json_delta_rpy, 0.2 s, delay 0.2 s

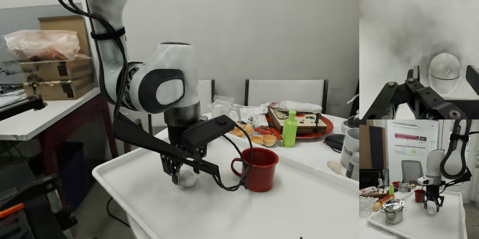R 501 34 28, 1 0 -100, -100 4 -1, 65. Camera 158 -371 423, 58 71 -39, 75 -66 -7

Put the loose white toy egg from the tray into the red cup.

{"arm": {"position": {"x": -1.3, "y": 0.0, "z": 1.0}, "rotation": {"roll": 0.3, "pitch": 0.4, "yaw": 0.0}, "grip": 0.23}}
